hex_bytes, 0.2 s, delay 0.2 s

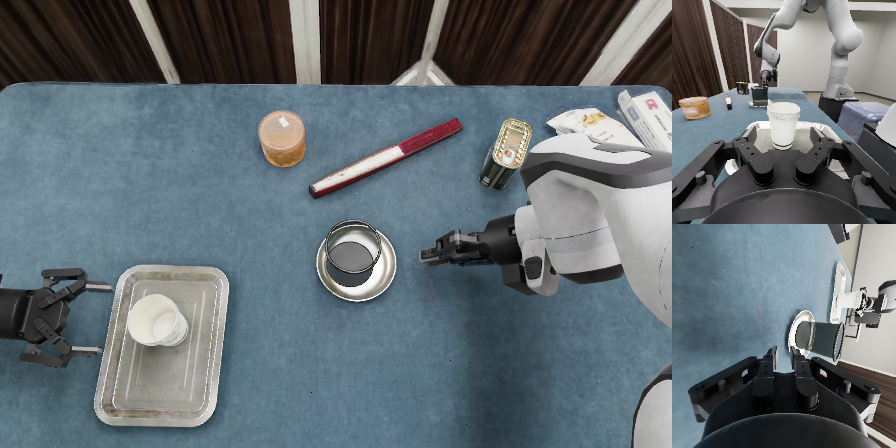R 170 795 259, -75 66 1, -66 -75 0, 20. L -351 758 147, 99 16 -2, -2 -1 -100, 85. Camera 848, 1 93 37, 100 -1 0

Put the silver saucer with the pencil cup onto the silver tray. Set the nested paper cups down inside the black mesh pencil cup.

7F38077F4800800800C318077FC800800800800004
